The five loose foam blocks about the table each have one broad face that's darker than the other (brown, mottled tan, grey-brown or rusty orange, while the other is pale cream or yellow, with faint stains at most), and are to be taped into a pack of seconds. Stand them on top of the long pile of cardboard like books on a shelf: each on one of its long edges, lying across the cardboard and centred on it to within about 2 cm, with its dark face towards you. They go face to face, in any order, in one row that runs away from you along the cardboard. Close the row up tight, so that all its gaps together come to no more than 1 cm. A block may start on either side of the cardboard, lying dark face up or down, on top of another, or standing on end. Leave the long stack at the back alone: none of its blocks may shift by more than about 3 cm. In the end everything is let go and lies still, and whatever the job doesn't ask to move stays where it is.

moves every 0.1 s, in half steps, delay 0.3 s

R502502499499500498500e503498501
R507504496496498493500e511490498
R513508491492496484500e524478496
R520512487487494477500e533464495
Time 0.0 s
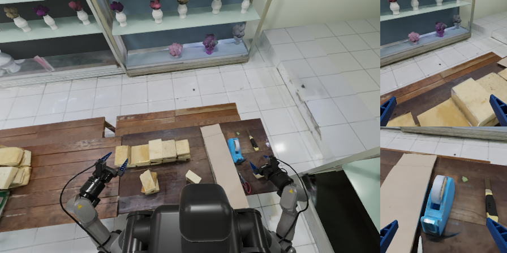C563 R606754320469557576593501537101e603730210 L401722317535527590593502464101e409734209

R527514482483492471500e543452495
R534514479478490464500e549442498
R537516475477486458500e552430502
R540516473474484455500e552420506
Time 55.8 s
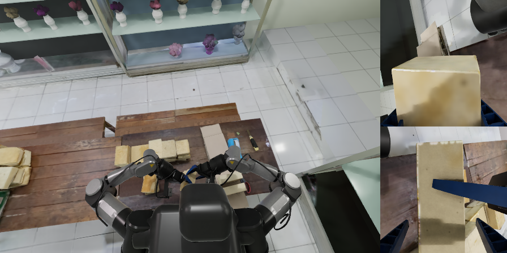C563 R501745292428566477431430517077e610702275 L497749281565568466430571510065e397704269

R492510496500500500460
R497504495498500501460
R499502496497500499460
R498500497498500501460 Le499490503
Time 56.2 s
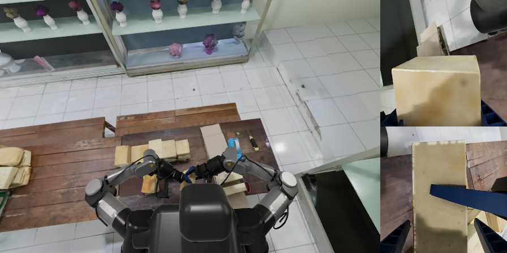C563 R499747291428566477431430516059e608703276 L497749281565568466430571510065e396703269

R498500497498500501460 L500500500500500500537e498490504
R498500497498500501460 L498498501500500500537
L498500501500500500530
L500500500500500500510
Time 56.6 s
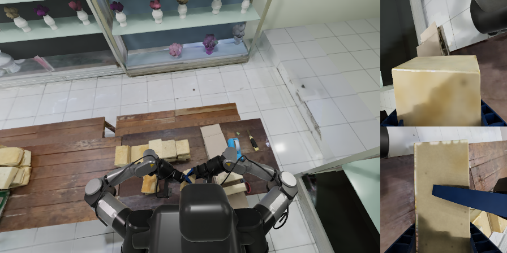C563 R499748291428566477431430517048e608704276 L497749281565568466430571510071e396703269

L492494503
L487488506
L488488508
L490488507
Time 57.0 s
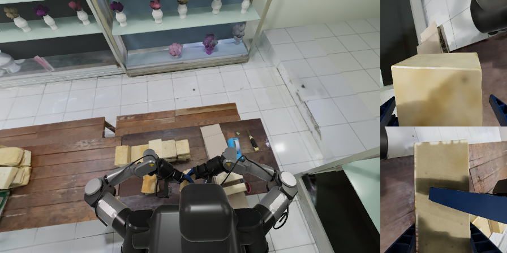C563 R499748290428565477431430517048e608704276 L497749281565568466430571510101e396702269

L487488506
L488488508
L490488507
L492490506
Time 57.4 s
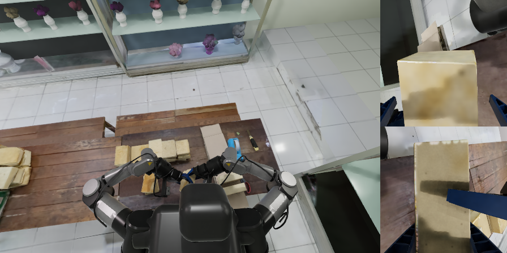C563 R499748290428565477431430517048e608704276 L494746282565568466430571510101e395700268

L492490506e496478501
L492492506e495476503
L492494506
L495492503
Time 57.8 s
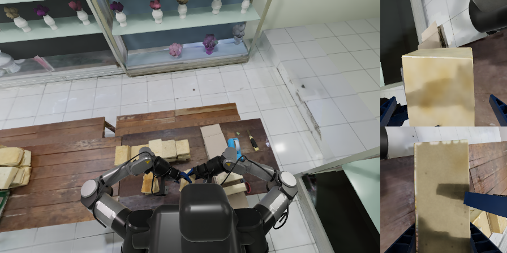C563 R499748290428565477431430517048e608704276 L493744283565568466430571510101e394698268

L495492503
L495494503
L493494504
L493492504
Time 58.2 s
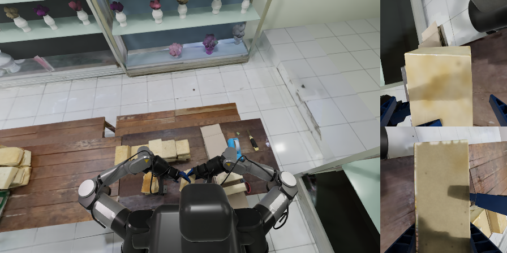C563 R499748290428565477431430517048e608704276 L491743284565568466430571510101e393696268

L493492504
L493492504
L493492504e497480502
L494492506e497478502
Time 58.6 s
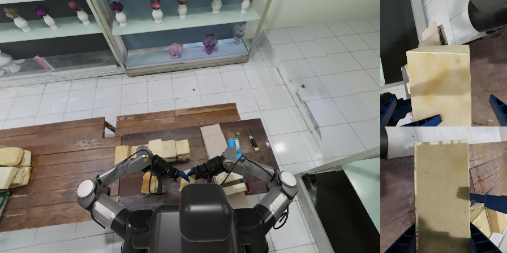C563 R499748290428565477431430517048e608704276 L490742285565568466430571509101e393694267

L496496505
hold
hold
hold
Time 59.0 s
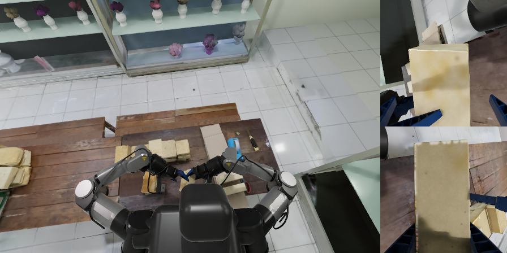C563 R499748290428565477431430517048e608704276 L489741285565568466430571510101e392692267

R508510509497506495490e501496502
R537542533483522482490e506486501
R578580563471542467490e512474499
R621610583463560455490e518466495
R664622590458574449490e520460491
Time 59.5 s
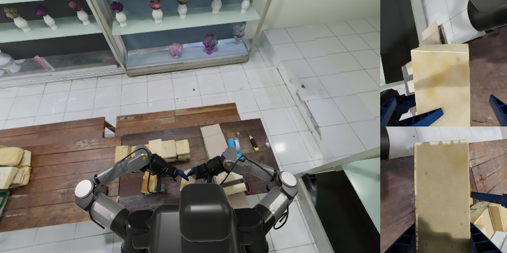C563 R502752293430568478429435526048e609702275 L489741285565568466430571510101e392692267

R698616587460582445490e523456487
R716598574467584447490e522456486
R708574555474576455490e519462485
R673550536481562465490e514470488
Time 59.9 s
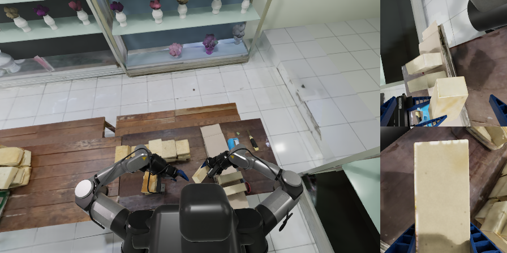C563 R533776310449585486440476576048e613695274 L489741285565568466430571510101e392692267

R609524519490538478490e507482493
R542506508496514491490e503492498
R508498504
R498498504
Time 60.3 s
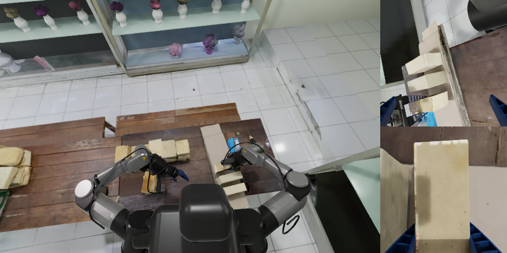C563 R569787318468594492477500597048e616689271 L489741285565568466430571510101e392692267

hold
hold
hold
hold
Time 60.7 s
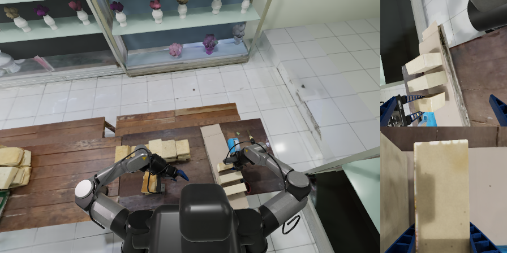C563 R569787318468594492477501597048e616689271 L489741285565568466430571510101e392692267

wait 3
L491512504501500504500e501500502
L467546515502498518500e501498502
L428586529506496534500e501494502
L392610536506494549500e498490501
L360620539507494558500e499488503
L338614539508494562500e498488501
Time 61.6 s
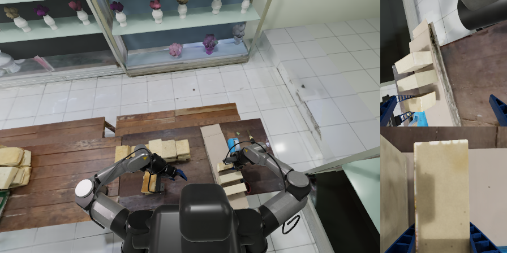C563 R569787318468594492477501597048e616689271 L482750289556577469422561510101e392691268

L329596533508494562500e497488499
L339570526506494556500e499488498
L368546519505496543500e499490498
L417524510503498527500e499494498
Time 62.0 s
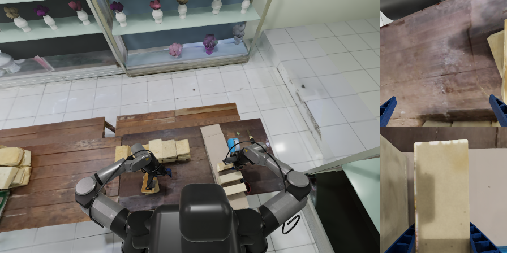C563 R569787318468594492477501597048e616689271 L445775298514596477402517508101e392689268

L468508502501500512500e500498500
L493500500
hold
hold
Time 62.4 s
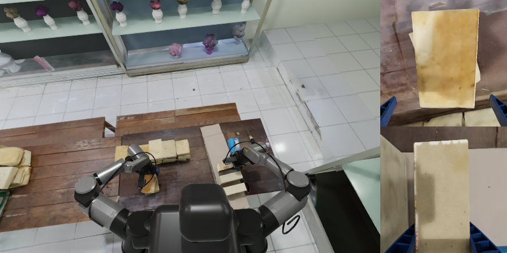C563 R569787318468594492477501597048e616689271 L431779300499598479400500507101e392688268

hold
R499510496 L498510497
R496520491 L498520494
R497522488 L499530491500498500500
R495516489 L499530491
R497514492 L498530489e504494507
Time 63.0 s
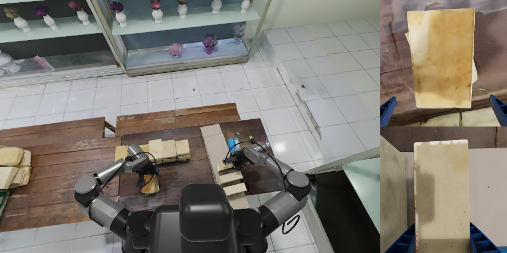C563 R569789318468595493477500597048e616689271 L430781299498598479400500507101e392688268

R497514492 L499530491e506492508
R497510492 L495518496
R499506496500500500514 L499518498
R499504496500500500511 L502526496
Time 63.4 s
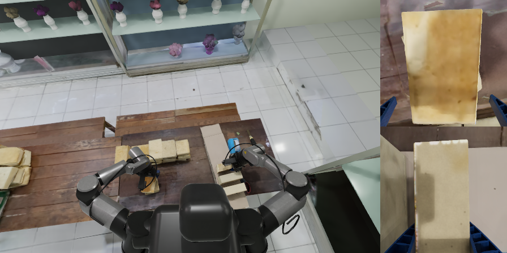C563 R568791317468595492477501597048e615691271 L430787297499598479400500506101e392689268

R499502496500500500508 L501530490
R499502496 L501530490
L500520493
L500520493
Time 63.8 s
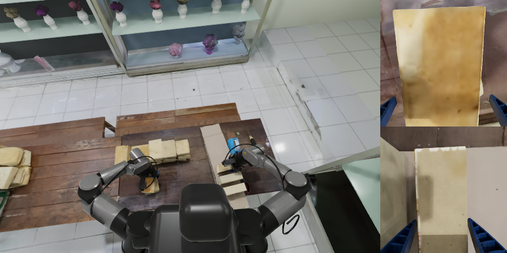C563 R568792317468595492477500597058e615691271 L430791297498598479400500506101e393690269

L501524494e506502508
R504488499 L501518494500500500460e506498508
R508478502 L502504499500500500460
R506472506 L503500501500500500460
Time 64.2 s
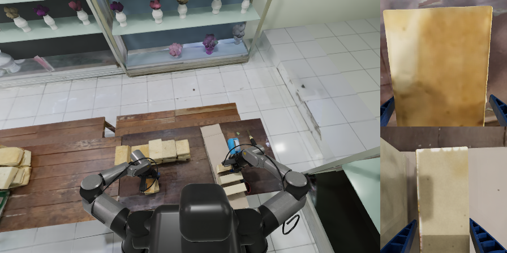C563 R568792316468595492477500597058e616691271 L430796296499598479400500506101e393692269

R506470508 L502500499500500500460
R506468506 L502500499500500500460
R507468507 L500500500500500500460
R504470507
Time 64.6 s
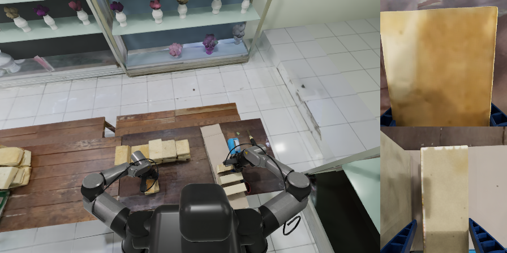C563 R570788316469595492478501597058e617688270 L430797296498598479400500506078e394691270

R504474507
R503476505
R502476506
R502480506
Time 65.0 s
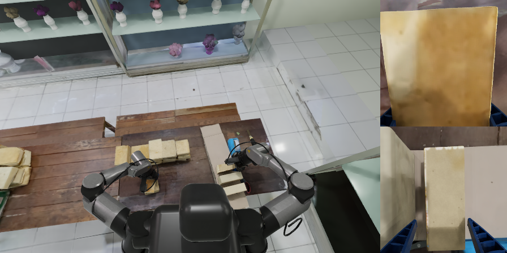C563 R572782316469595492478501598058e618685269 L430797296498598479400500506078e394691270

R504476507 L502492499
R506470506 L502482499
R506468508 L500478500
R502482506 L501482502
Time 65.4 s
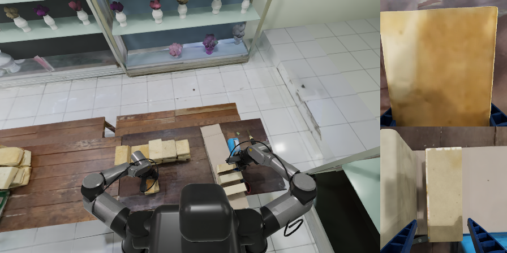C563 R573779317469595492478501597058e618683268 L430796295498598479400500507078e394691269

R498492504 L501486502
R497496502 L501488502
R498496504 L500490500
R498496504 L500490500
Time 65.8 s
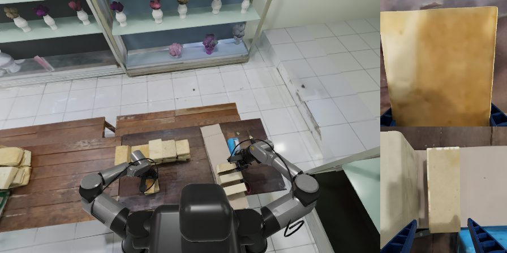C563 R574776317469595492478501597058e619682267 L430793295498598479400500507078e393689269

R498496504 L500488500
L501490502e501484504
L501494502e503488505
hold
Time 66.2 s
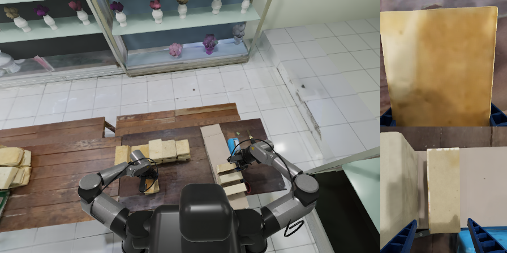C563 R574775317469595492478501597058e619682267 L430791295498598479400500507078e393688269

hold
hold
L511498502501498497490e501504502
L544496512506500494490e507516507
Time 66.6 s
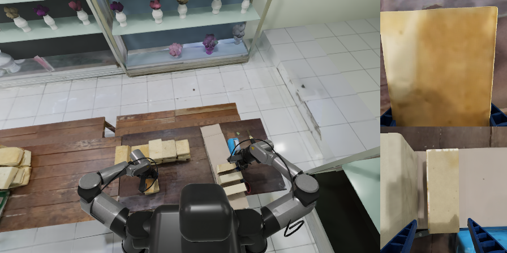C563 R574775318468595492477500597058e619682267 L430790295498598479400500506078e393687270

L592490522512502489490e516532516
L634480531518502483490e522546522
L663462538522498476490e526558521
L678442539527490468490e530566516
L679420541529484461490e531570510
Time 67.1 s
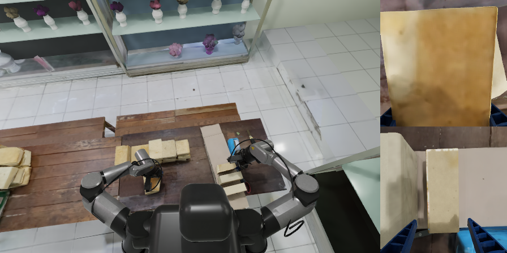C563 R574775318468595492477500597058e619682267 L447788300505599487400506506078e396693272

L665400541529478457490e534572504
L643386544526470453490e533570499
L611382544522468454490e532564493
L578392537515470458490e528554491
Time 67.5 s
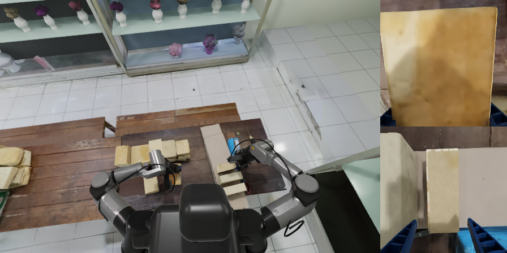C563 R574775318468595492477500597058e619682267 L483772309530595510405531497078e402706275

L547414531511474466490e520540491
L522448519508484480490e512524492
L507480507503494493490e505510497
hold
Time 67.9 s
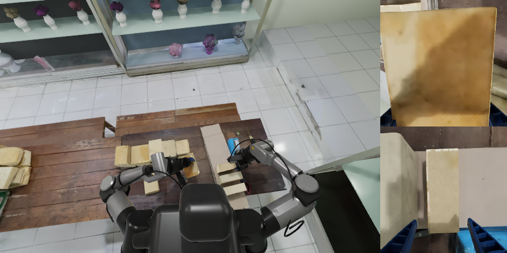C563 R574775318468595492477500597058e619682267 L501750317552580530420558483077e408716274

hold
hold
hold
R489498498499504503500e502498499
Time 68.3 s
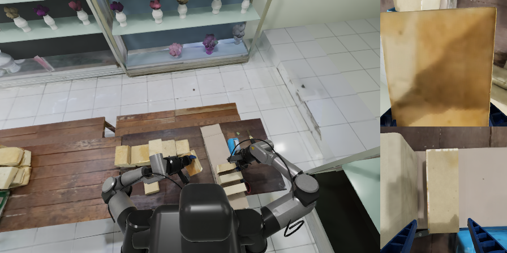C563 R574775318468595492477500597058e619682267 L501748318554578533423561482077e409718273

R459488496496514512500e501496497
R422474492491528526500e502494496
R395458486485540534500e503490493
R380444482478550539500e504488492
R371432480469556543500e504486492
R375422478460558544500e503486493
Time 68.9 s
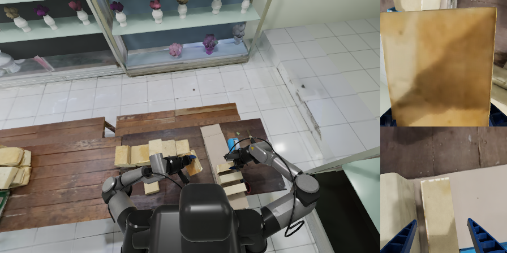C563 R558769317451587494497505600058e619681267 L501748318554578533423561482077e409718273

R387418482454558543500e504486492
R403420485452556540500e503486491
R425430488450550533500e504488492
R443442490454542528500e503490493
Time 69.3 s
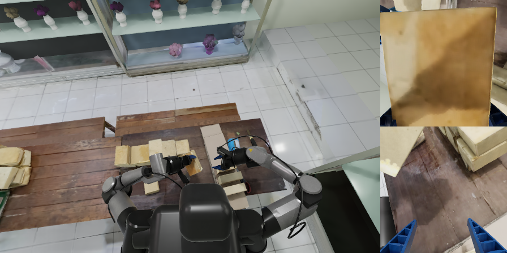C563 R532753314424565501533538587058e620678265 L501748318554578533423561482077e409718273

R459458493463532520500e503492493
R479480495478518510500e502496496
R493494497493506504500e501498497
hold
